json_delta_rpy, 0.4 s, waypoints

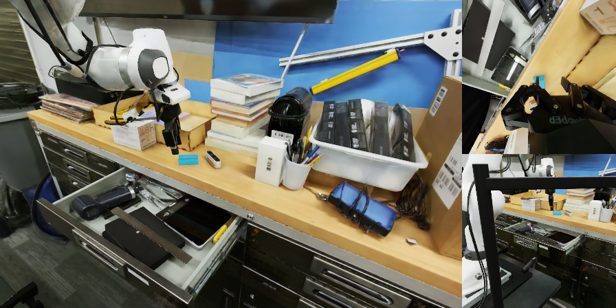R 666 120 389, 13 -6 -99, 82 57 8, 56. Camera 176 -376 732, 76 45 -47, 53 -85 5

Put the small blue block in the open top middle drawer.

{"arm": {"position": {"x": 4.3, "y": -44.1, "z": -2.5}, "rotation": {"roll": -1.5, "pitch": 4.1, "yaw": 3.0}}}
